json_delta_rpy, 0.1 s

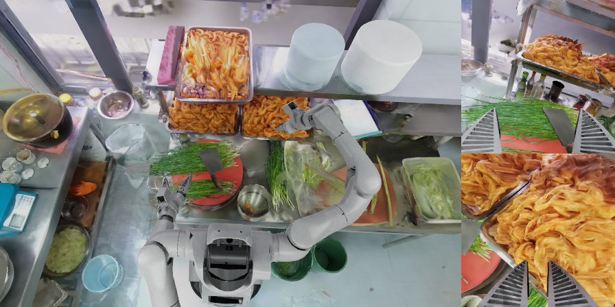R 629 -236 432, 39 31 -87, 63 -77 0, 29. L 355 251 371, 93 -3 -38, 9 -95 30, 119. Camera -145 6 1602, 46 0 -89, 4 -100 2

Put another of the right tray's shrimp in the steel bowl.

{"right": {"position": {"x": 2.1, "y": -0.3, "z": -0.3}, "grip": 0.26}}
